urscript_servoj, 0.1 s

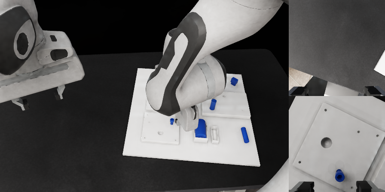R joints 7 19 7 -146 -8 165 -40, 431 -132 64, 0 0 -100, 96 28 0, 44. L joints -5 -31 -5 -163 -4 132 19, 334 190 256, 0 -1 -100, 33 -94 0, 58. Camera -121 3 710, 70 -6 -71, -8 -100 0
servoj([0.1247, 0.3262, 0.1150, -2.5513, -0.1428, 2.8722, -0.6997]) # right
rq_move(110) # right
servoj([-0.0868, -0.5324, -0.0947, -2.8362, -0.0740, 2.3047, 0.3238]) # left
rq_move(65) # left

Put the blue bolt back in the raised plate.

servoj([0.1519, 0.3747, 0.0912, -2.5287, -0.1632, 2.8940, -0.6690]) # right
rq_move(109) # right
rq_move(66) # left
